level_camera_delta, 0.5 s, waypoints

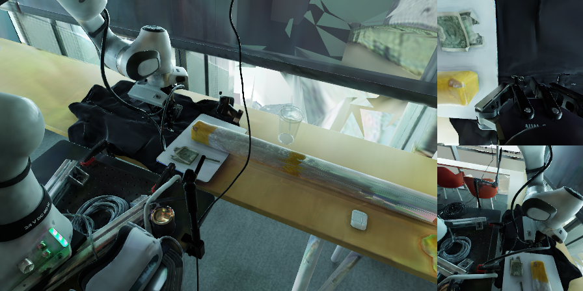R -186 697 891, 1 100 -3, -89 2 45, 31. Camera 745, 0 67 74, 100 0 0

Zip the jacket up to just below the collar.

R503507507503499500501
